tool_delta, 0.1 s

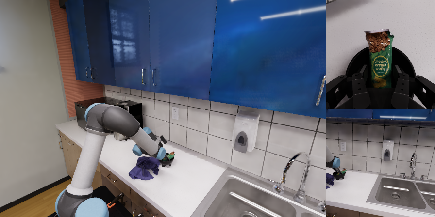R 28 691 1062, 54 83 16, 28 0 -96, 47. Camera 751, 0 27 96, 100 0 0

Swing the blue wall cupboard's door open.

R504500489500500500499
